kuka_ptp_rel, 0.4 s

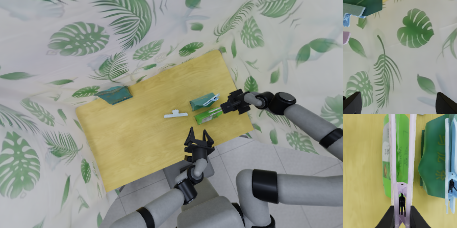R joints -7 125 -13 -132 40 -6 -53, 340 -291 279, -3 38 -92, 100 2 -2, 12. L joints -115 27 -111 -139 -72 15 -54, 293 -104 369, 74 -35 -57, 55 81 21, 56. Camera 365 -7 1031, 5 -3 -100, -37 -93 1

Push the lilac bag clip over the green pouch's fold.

R: PTP_REL {A1 -0.13, A2 0.19, A3 -0.92, A4 0.40, A5 -0.69, A6 -1.24, A7 0.90}
R: GRIP(4.8)
L: PTP_REL {A1 -1.65, A2 -0.80, A3 -0.68, A4 0.25, A5 1.27, A6 1.12, A7 1.04}
L: GRIP(57.1)
